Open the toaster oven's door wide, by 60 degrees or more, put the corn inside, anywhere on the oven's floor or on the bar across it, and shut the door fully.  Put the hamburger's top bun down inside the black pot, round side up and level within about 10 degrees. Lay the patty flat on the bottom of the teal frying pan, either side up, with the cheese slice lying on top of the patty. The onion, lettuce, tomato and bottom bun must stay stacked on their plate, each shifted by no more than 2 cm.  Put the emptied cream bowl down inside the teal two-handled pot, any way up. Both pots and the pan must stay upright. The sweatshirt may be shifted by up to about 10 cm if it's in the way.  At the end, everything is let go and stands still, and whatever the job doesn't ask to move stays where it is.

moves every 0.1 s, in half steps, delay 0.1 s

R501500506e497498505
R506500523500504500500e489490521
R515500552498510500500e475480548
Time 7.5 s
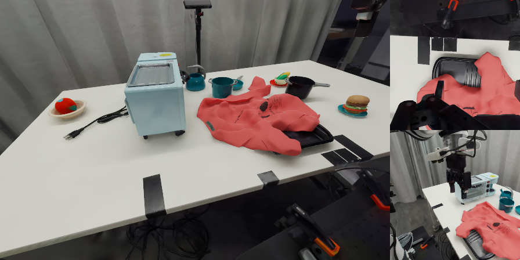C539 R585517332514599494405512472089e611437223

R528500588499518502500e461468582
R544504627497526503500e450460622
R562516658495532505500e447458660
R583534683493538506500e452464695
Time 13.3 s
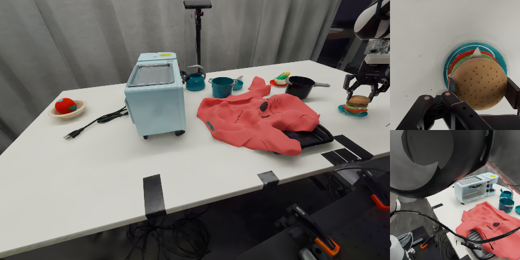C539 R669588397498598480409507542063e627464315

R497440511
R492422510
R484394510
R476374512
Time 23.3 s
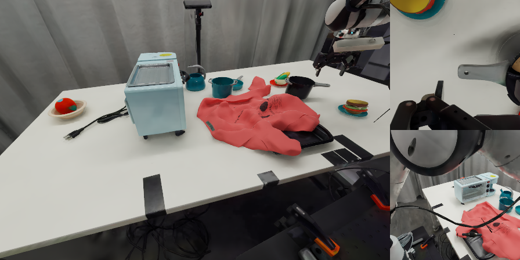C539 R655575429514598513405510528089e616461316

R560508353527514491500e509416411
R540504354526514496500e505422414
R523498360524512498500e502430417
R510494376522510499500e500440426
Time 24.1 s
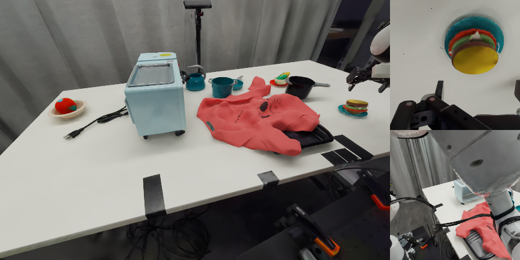C539 R668578397522593530409508541089e619447300

R495488489
R499492494
R499494496
R499494496
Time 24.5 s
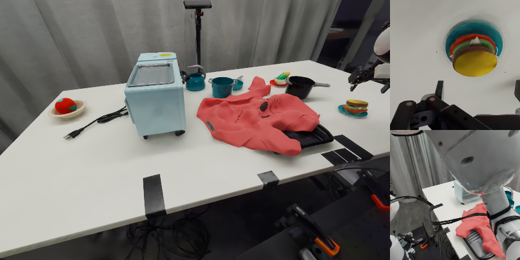C539 R668578396522592531410507542089e618445298

R499494496
R499496496
hold
hold
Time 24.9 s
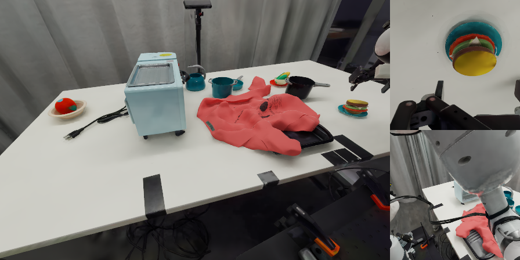C539 R668577395522592532410507542089e618445298

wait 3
R501526506498498500500
R502552510496498499500
R506570515
R510580522
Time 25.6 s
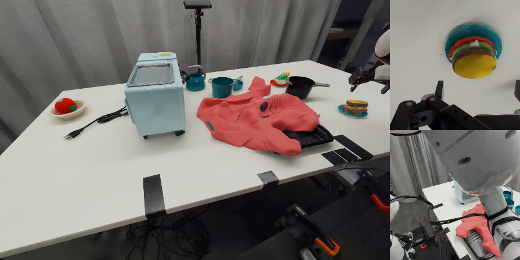C539 R667579394522592532409507542089e619445298

R513570528
R516556531
R516540531
R513530528
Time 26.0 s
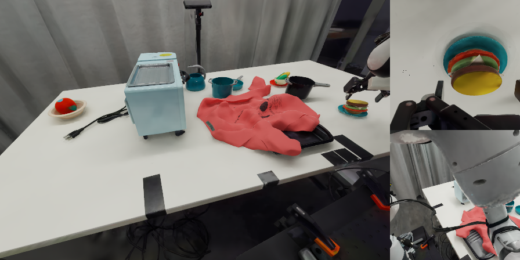C539 R668587395522593531409508541089e620450304

R513524526
R510520522
R509518520
R509516518
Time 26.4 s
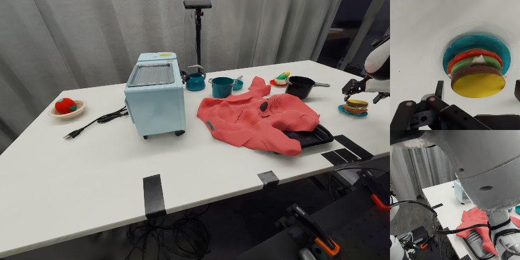C539 R668589396522593531409508541089e621451305

R508514517
R508514517
R506514517500500498460
R506512515500500498460
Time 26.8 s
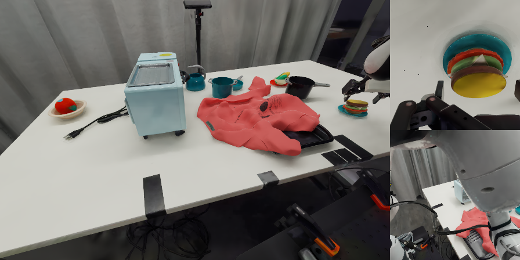C539 R669590397522592531409508541087e621452306

R503510512500500500460
R501506506500500500460
R500502502500500500460
R500502498500500500460
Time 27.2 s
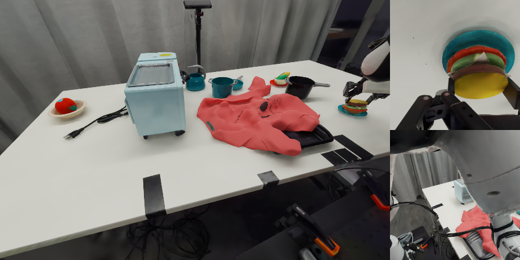C539 R670591399523592531409508541064e621454308

R499500496500500500460
R499500496500500500460
R499500496
R499500496
R499500496
R499500496
R498484500
R499468502
R495448505
R494428508
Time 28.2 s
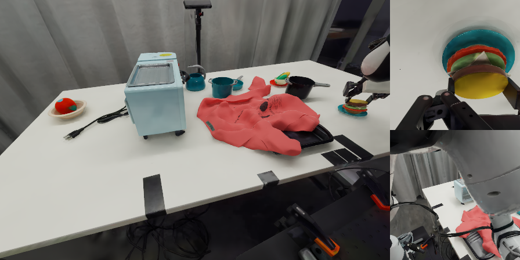C539 R670590399523592532409508541064e621453307

R487400505
R478378501
R471358499
R464346495495500503490
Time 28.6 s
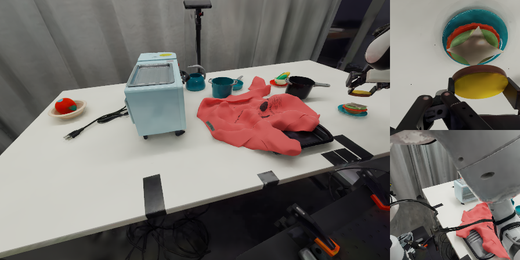C539 R670579402524591533409509541064e619449303

R468384489495502503490
R473426484495502503490
R481466480495500503490
R485490481495500503490
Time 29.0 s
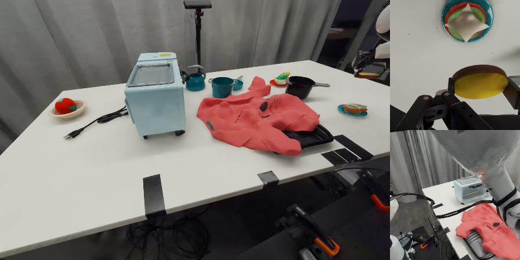C539 R667563403524591533409509541064e615442294

R487496483495500503490
R488494486
R489490488
R492488492
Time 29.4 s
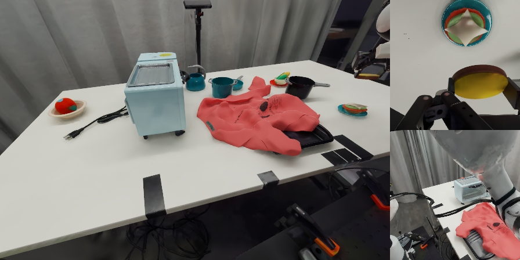C539 R666564402524592531409509541064e615442293

R494490493
R499494496
hold
hold
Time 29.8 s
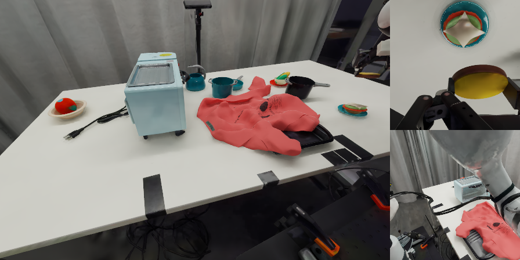C539 R665562401523592531409509541064e615441292

hold
hold
hold
hold
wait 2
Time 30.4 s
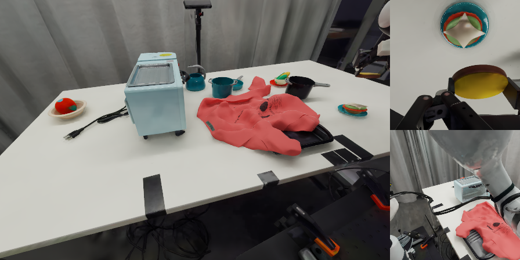C539 R665562401523592531410508542064e615441292

hold
hold
R500502508e501504506
R493502522500494500490e501508514
R484504543500486500490e500514527
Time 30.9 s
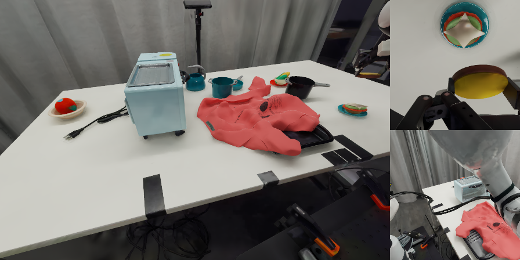C539 R665562401523592531409509541064e615441292

R470506571498478499490e500524541
R455510600498470499490e500536558
R434516626496464499490e498548575
R414524645496456499490e495560586
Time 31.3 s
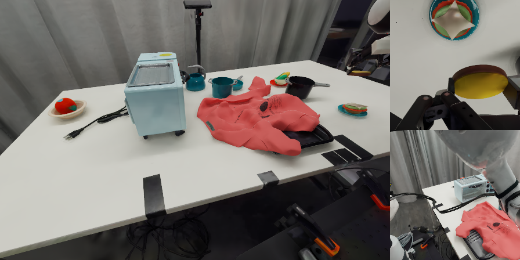C539 R660562409519593533405509530064e614443296

R397530658496450501490e491570595
R379536666499444502490e488582602
R359540669501440504490e482592603
R340544670503436505490e479602604
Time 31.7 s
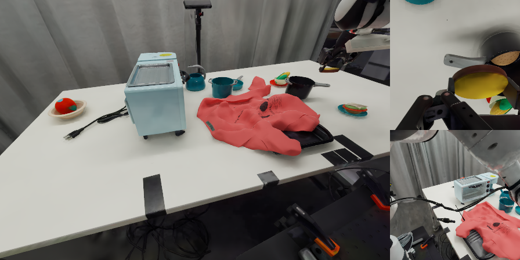C539 R643565428508593535400507505064e613451306

R324546663506432507490e474610601
R312546654509432510490e470618596
R303544644511432512490e467624591
R300542630514432513490e463628583
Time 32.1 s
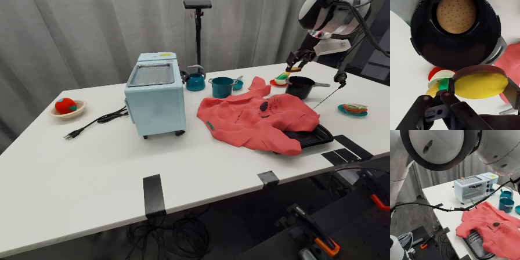C539 R615571449490592538404502471064e609463319

R300540616516434515490e461632574
R307536602518438516490e459632566
R318530587521442517490e458630556
R333526575523448517490e460624545
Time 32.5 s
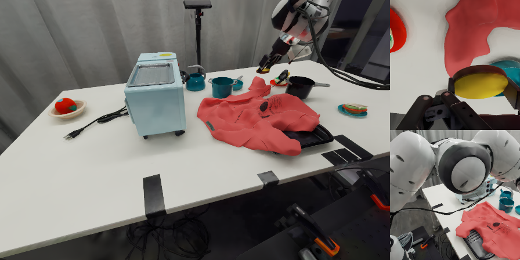C539 R583575462469587537420497441064e604478328

R351520562523454517490e462616536
R372516550522460515490e466606529
R394512539520468514490e468592522
R419510530517474510490e475578516
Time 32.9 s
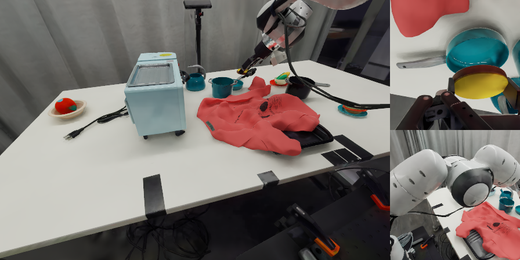C539 R561577469452580537436497423064e599490332

R446508524512482505490e480560511
R467508518507490502490e485544508
R483508513504496499490
R490508509
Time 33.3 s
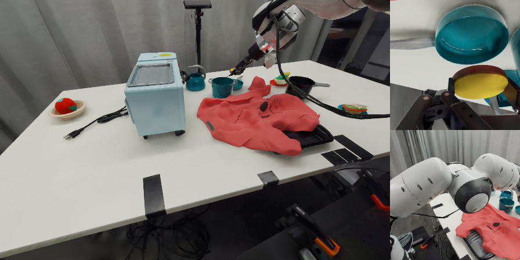C539 R553577471446575537443499418064e597497334

R491508506
R491508504
R490508502
R492510502
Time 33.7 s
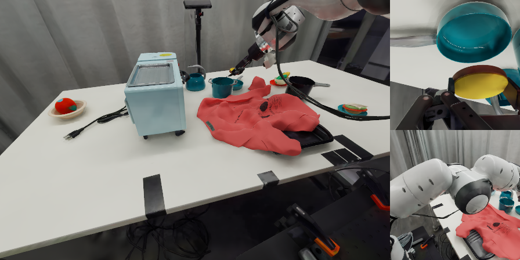C539 R553577472445575537443499418064e597498334

R496508501
R502506501
R504502501
R506500500
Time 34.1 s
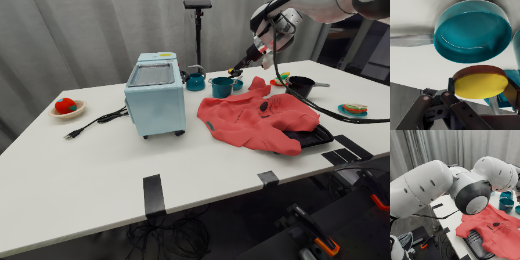C539 R551578472446575537444500417064e596499334

R504498499
hold
hold
hold
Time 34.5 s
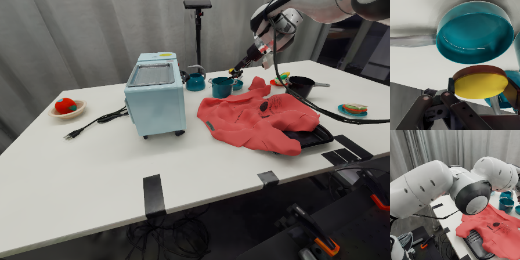C539 R552578472446576537444500417064e596500334

hold
R500524502500500502490
R502548508501502504490
R502566510
R503572514503502505490
R501564514505502505490
R499554513507500504490
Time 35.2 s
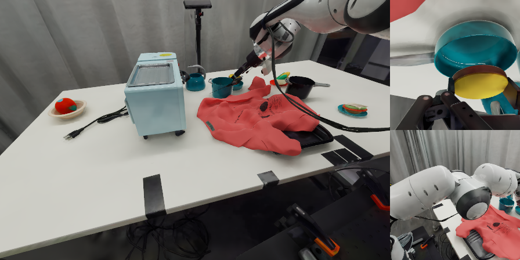C539 R553587472446576536443498418064e596505335

R497540513507500504490
R495530514507500504490
R495520514507500504490
R495516512507500504490
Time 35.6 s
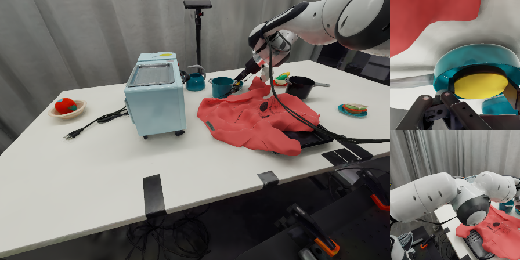C539 R553595472446576536443498418064e595512335

R497510511507500504490
R498508509507500504490
R499502511507500504490
R499500511507500504490
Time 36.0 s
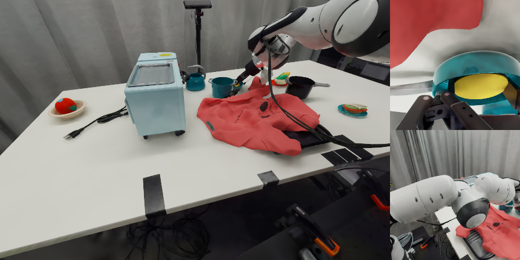C539 R553597472446576536443498418064e595515335

R499498511507502504490
R499498511507502504490
R499498511507502504490
R499498511507500504490
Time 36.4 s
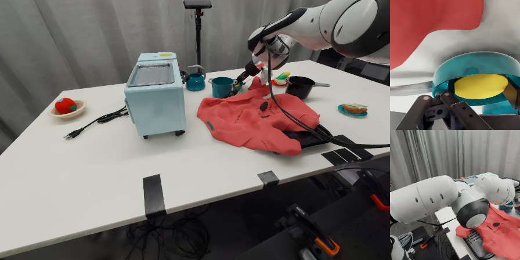C539 R553597472446576536443498418064e595515335

R502498508505500503514
R504498507505502503510
R505498505502502501510
hold
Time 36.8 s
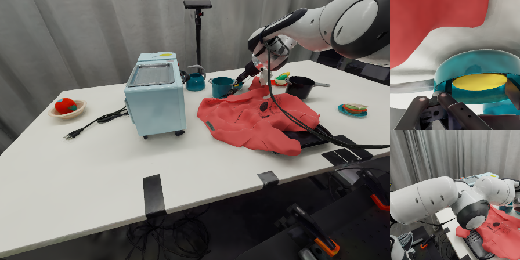C539 R552597473445574538443500418072e595516335

R500476502
R499454502
R497430503
R498416500
